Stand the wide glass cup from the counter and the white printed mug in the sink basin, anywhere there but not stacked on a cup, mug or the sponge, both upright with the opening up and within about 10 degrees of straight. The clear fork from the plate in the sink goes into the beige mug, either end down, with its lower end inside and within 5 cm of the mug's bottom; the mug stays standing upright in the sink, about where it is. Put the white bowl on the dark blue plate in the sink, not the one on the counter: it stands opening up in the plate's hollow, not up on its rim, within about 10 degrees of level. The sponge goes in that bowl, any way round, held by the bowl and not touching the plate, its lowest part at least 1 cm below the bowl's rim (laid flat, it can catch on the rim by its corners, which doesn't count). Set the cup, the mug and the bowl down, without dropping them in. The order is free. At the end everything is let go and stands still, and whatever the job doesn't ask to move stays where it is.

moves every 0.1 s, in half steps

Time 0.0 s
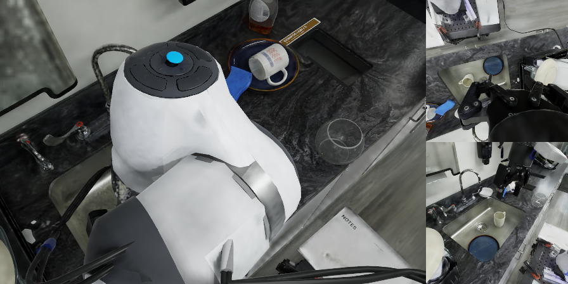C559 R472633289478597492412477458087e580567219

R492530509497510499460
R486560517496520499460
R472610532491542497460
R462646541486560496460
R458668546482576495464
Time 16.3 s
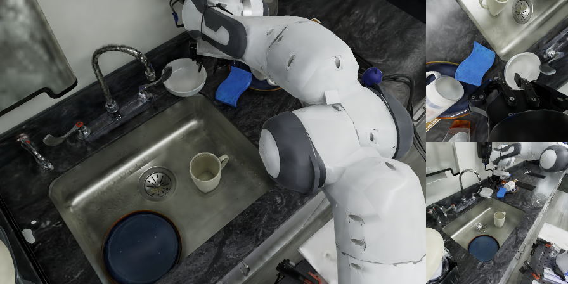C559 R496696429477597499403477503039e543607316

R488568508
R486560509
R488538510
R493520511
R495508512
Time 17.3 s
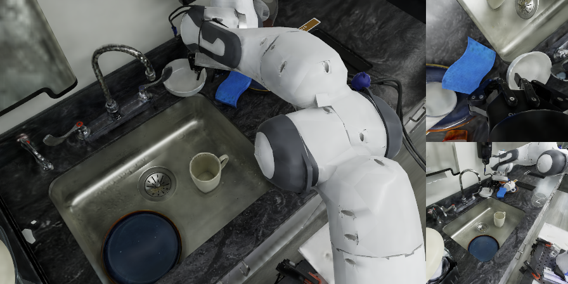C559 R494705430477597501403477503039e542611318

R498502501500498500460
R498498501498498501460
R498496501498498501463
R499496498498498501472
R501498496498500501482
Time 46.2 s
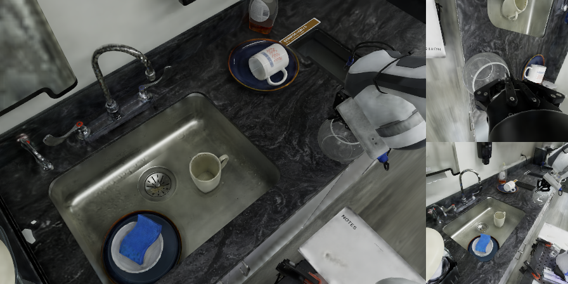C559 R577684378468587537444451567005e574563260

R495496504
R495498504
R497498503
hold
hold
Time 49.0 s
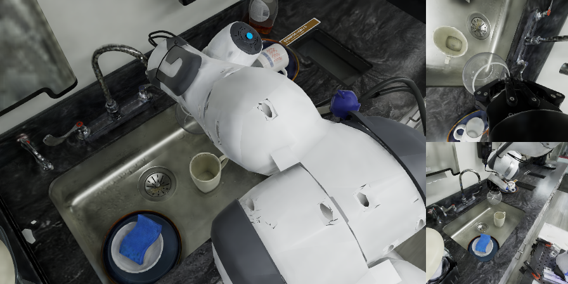C559 R478690398459587528426450546005e524578279

R459716529494482500495e436622612
R478712524494488502495
R490678522497494503495
R491650518
R490614516
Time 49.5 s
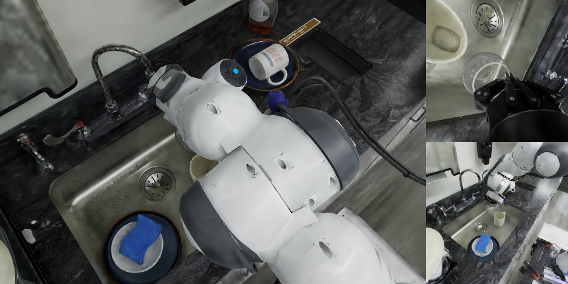C559 R476721400460588524423453543005e516595293

R489592512
R492566509
R494548506
R495536504
R496532501
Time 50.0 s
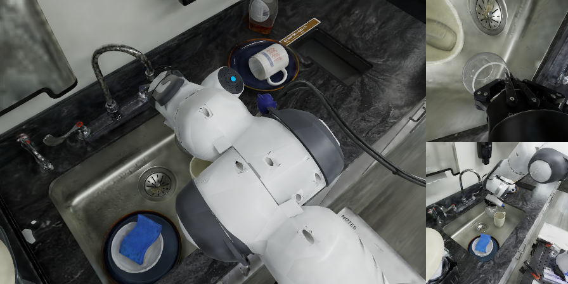C559 R475726402459588524423453542005e514600296

R497532499
R499534498
R502530499499500504525
R502520499499500503525
R500508500501500502523
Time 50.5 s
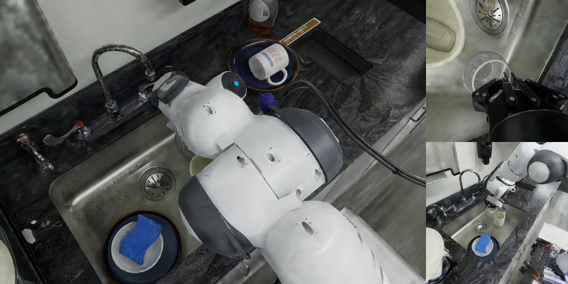C559 R475730402457587524424451542015e515601298

R497502499500500500515
R497500497500498500506
R497500497
R499502496
R501502496
R501502496
R501502496
R501502496
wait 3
R514472490
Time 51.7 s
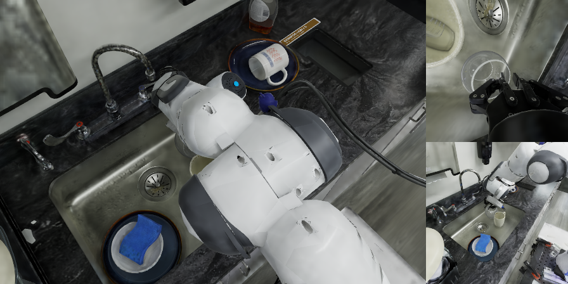C559 R475730402457587524424451542030e515601298

R526446484
R548408473501490477500
R568374462505480455500
R569362454506476438500
R563368447506474431500
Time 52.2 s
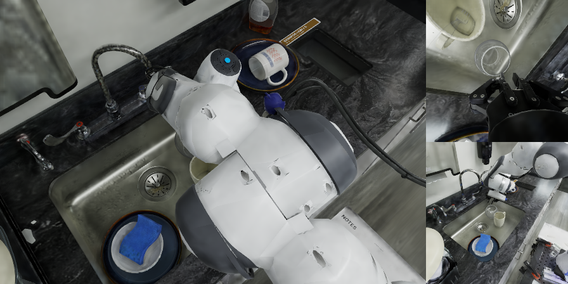C559 R483714402476594525409469529030e514593289

R561388448505474427510
R568404456506474423510
R575416471507474422507
R579420484509474420500e457500428
R582428502511474419500
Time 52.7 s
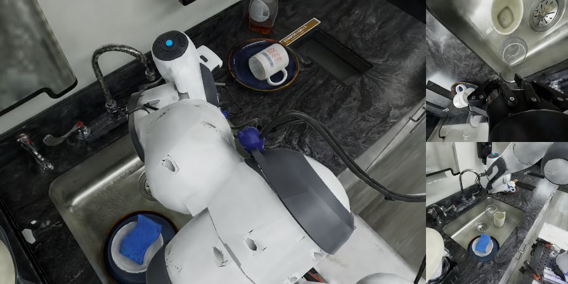C559 R492698398513595529401511508040e508587274

R584432516512474417500
R585440532512472417500
R583442546514472416500
R580452563515472414500
R579458574517470411500
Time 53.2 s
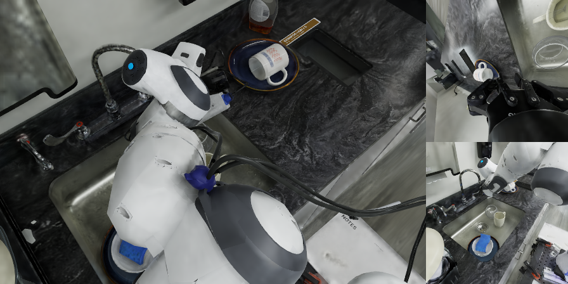C559 R507688403551574544422561489040e497597267

R576468585516468409500
R573476595519466411500
R572484605519462411500
R573492616519462413500
R572496612516470428500
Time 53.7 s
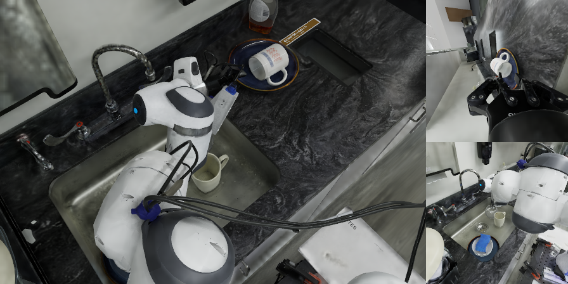C559 R522689418569538561466592482040e486620269

R566496605515478447500
R539488578511486467500
R514476552509490482500e504540526
R493470531508494493500
R484466517508496500500
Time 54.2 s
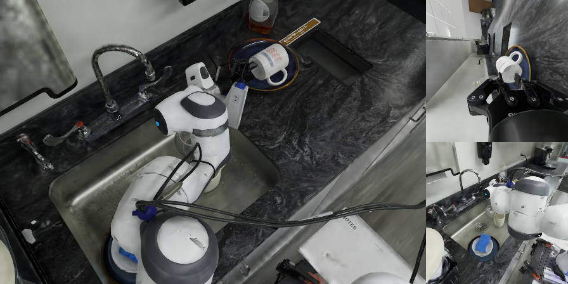C559 R531692428570523567486597482040e485636275

R485468513509498501500
R490472509507498502500
R494478506505500503500
R497488503
R499496498
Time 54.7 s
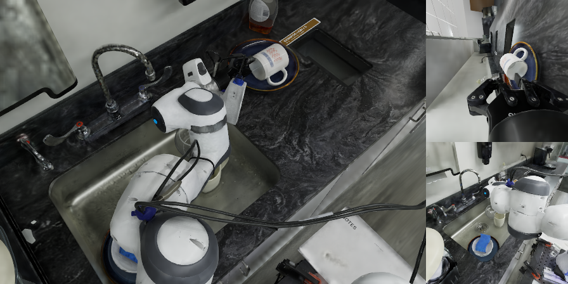C559 R529688430569520569486598485040e485635275

hold
hold
R501502496
R501502496
R503504497
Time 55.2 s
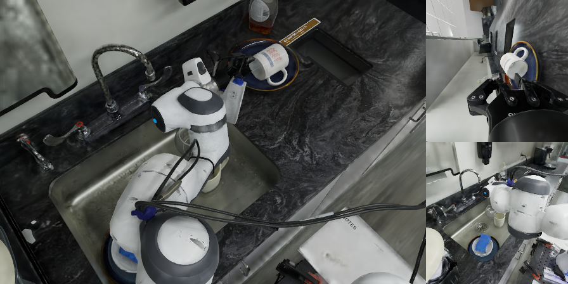C559 R529687430569521569485598486040e485635275

R503504497
R503506497
R503506497
R503506497
R503504497
hold
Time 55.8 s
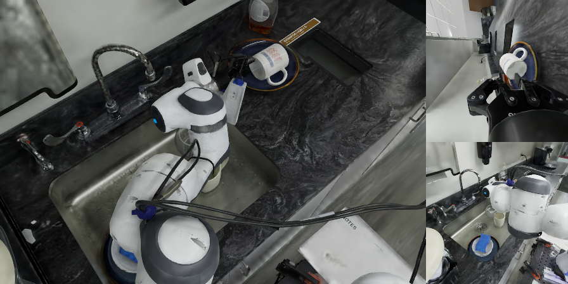C559 R529688429569521569485598485040e485634275

hold
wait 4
R515504514
R530510529
R546514547
R551518564
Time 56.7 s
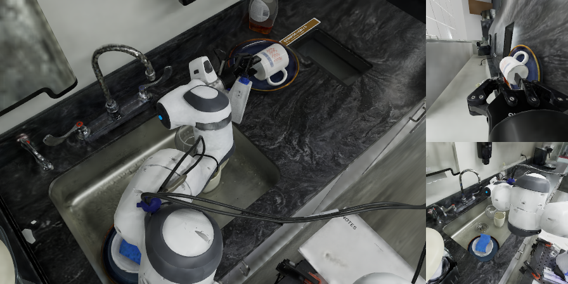C559 R535689431571522567484598485040e487634278

R541518567
R532518563501492497500
R512516546503492497500
R497514532503492495500e510526520
R486512521503492495500e503522510
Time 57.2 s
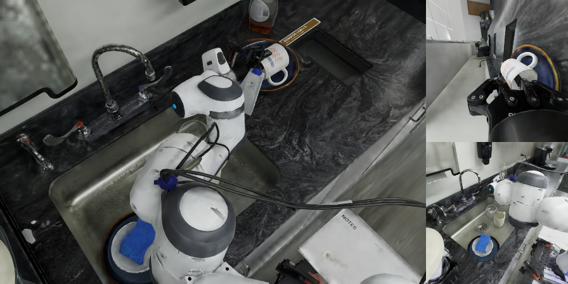C559 R542690438571523566484597484040e490635286

R484510517503492495500
R488510514504494499500
R491510513504494499500
R491508511504494499460
R492506507504496499460
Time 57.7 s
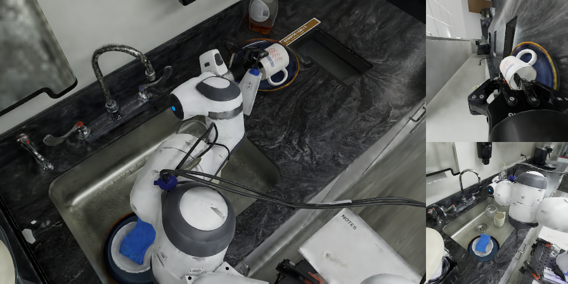C559 R540691438570522568485598484032e491636286

R495502506504496499463
R497498503502498499472
R497496503502498499481
R498500501502498499488
R497488497500498500490
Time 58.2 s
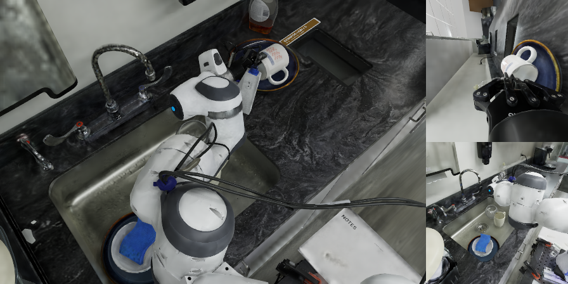C559 R539690439570521568485598485009e490636286

R496470495500498500491
R493444492500498500491
R490424488
R491438484498500501493
R497448482496500499493
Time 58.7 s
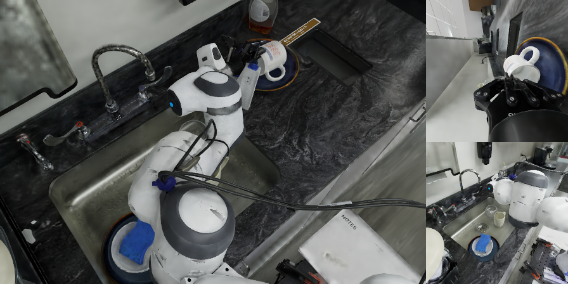C559 R538685440569521569484598487006e490634285

R501458483495500497493
R506466486
R506468486
R504470486
R503472489
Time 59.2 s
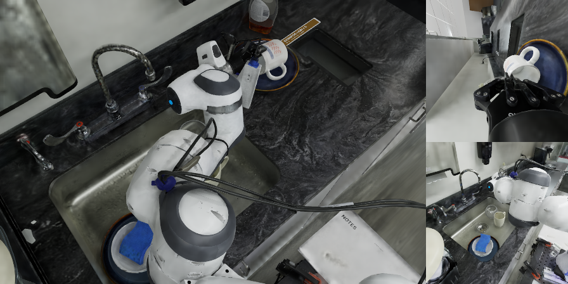C559 R538682439569521569485598485006e490632284

R501478491
R501488496
hold
hold
R499504504
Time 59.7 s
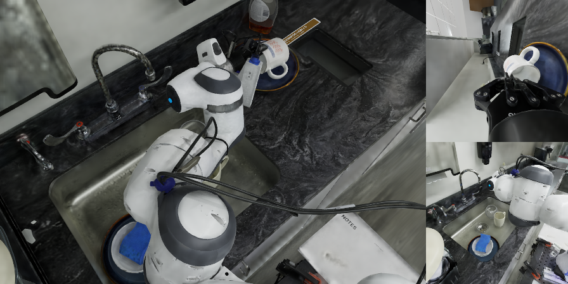C559 R538680438569522569485598484006e490630283

R499502504
R499502504
R499502504
R499502504
R499502504
R499502504
R499502504
R499502504
R499502504
R499502504
R499502504
R499502504
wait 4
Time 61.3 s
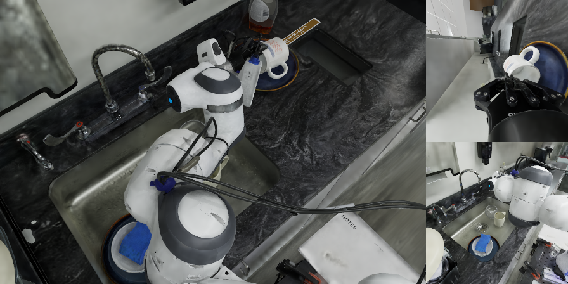C559 R538680438569521569486598484006e489630282

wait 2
R490478480
R480454462
R449448415
R426452368
R405474328495508512493
R397494308493514519493
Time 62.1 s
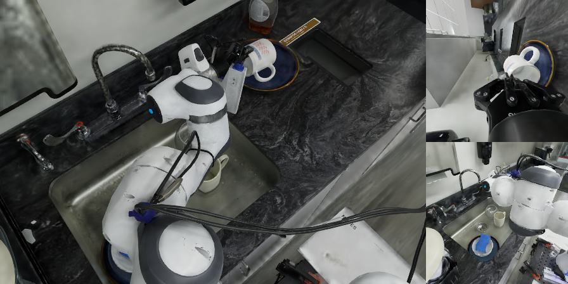C559 R524673426568520571485598486006e485625270

R396514306486522538493
R399528314482528551493
R398546324476534566493
R394556332470536574493
R385562339468536581493e580344482
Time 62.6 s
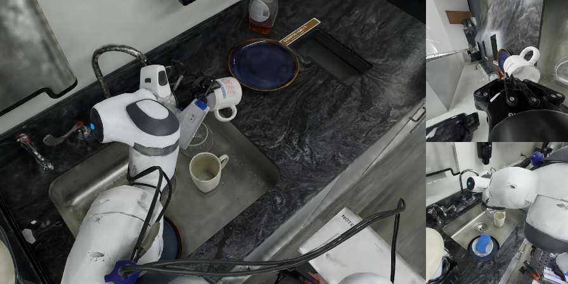C559 R501678397568544559454588487006e486609250

R375564344468538585493e585352499
R362564350467538590493
R354564352467538590493
R347564357466538588493
R344568360468536585493
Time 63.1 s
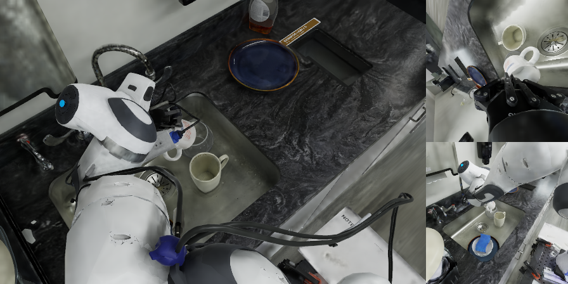C559 R475689375543582538413549492006e497592250

R342574369468536581493
R341578377472534578493
R346592395476530570493
R352604405478526563493e510496541
R399628429484520545493e491520545
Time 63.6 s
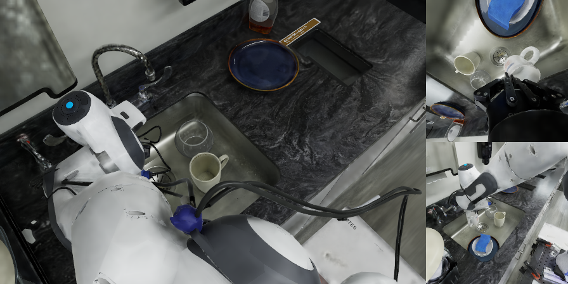C559 R447706357507598521400506505006e500589255

R440644449488514529493
R476632470492508515493
R494620479496504508493
R495594483
R490572482
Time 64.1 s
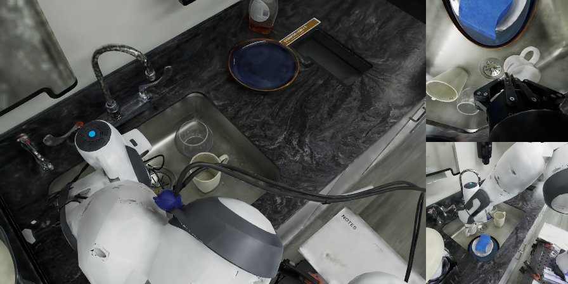C559 R443727354500598518401498511006e495596262

R486544483
R486524483497496503493
R487512485497496503493
R488508483495496504493
R490510482495496504493
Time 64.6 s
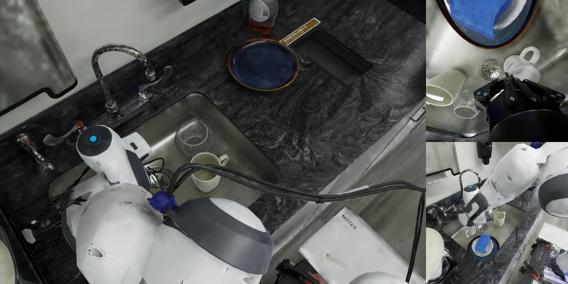C559 R442730355500598518401498511006e494599263

R494512479495496504493
R494508481497498503523
R498504486498498501523
R501502489498500501523
R501500491498500501514
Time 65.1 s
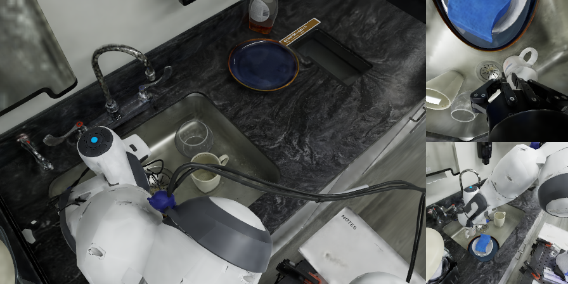C559 R441731353498599517401497510027e494599263

R504500492498500501505
R505500494
R505500494
R505500494
R505498496
R505498496
R505498496
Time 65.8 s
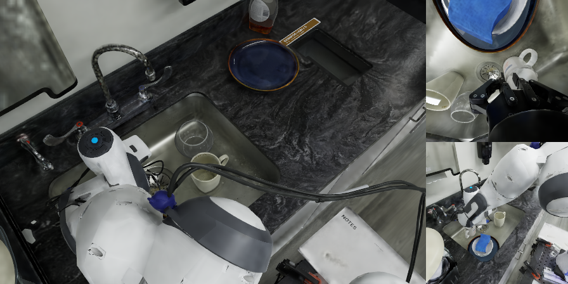C559 R441731353498599516401496510029e494599263

R503498497
hold
hold
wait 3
R501476497
R502448493
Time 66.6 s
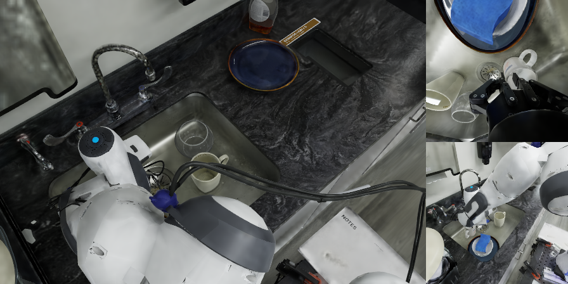C559 R441730352497599516401496510029e495597262

R516406485
R532372475
R549358470
R561356467496504495500
R551374470496506495540
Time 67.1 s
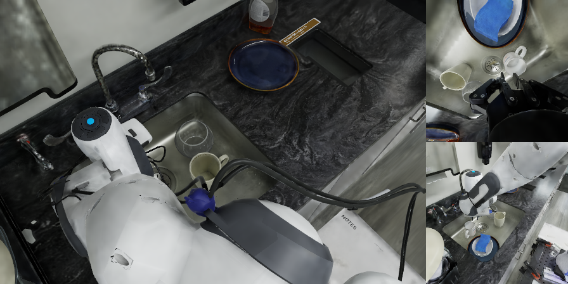C559 R445708351496598518400495507031e504585257

R538394474496506495540
R523432480497506497540
R515464487497506497540e529476493
R512486492498506494538
R511494496500506494529
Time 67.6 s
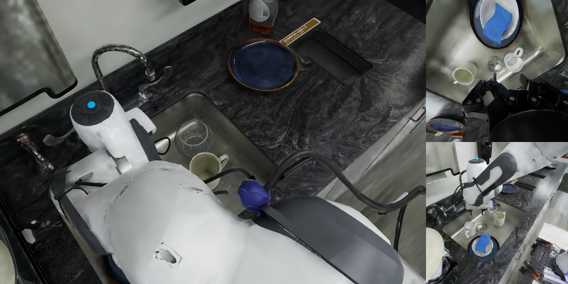C559 R448698348495599516400494508071e513577255

R508496500500506494520
R506494498500506494512
R502494499501504496500
R501492502
R499492504
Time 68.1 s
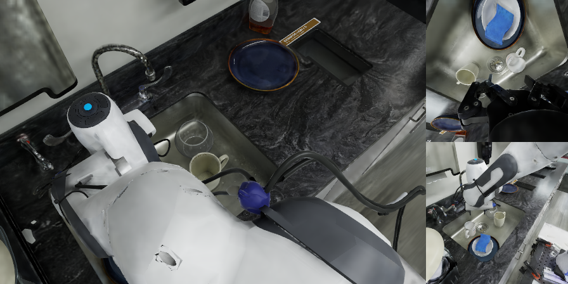C559 R449698348498599516401497510087e513577254

R499494504
R497496505
R497498503
hold
hold
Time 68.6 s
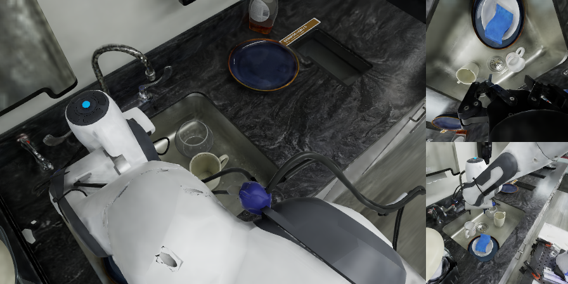C559 R449697348498599516401497510087e513577254

hold
hold
hold
hold
hold
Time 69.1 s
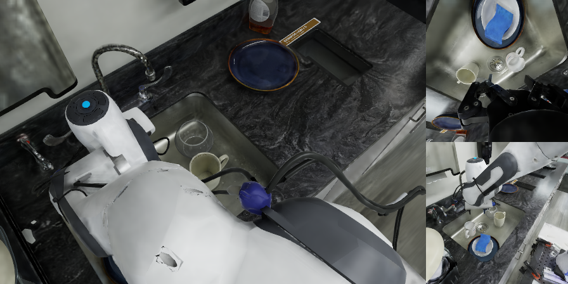C559 R449697348498599516401497510087e513577254

hold
hold
hold
hold
hold
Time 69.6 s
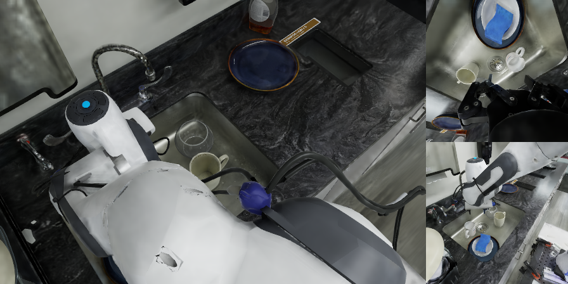C559 R449697348498599516401497510087e513577254

done
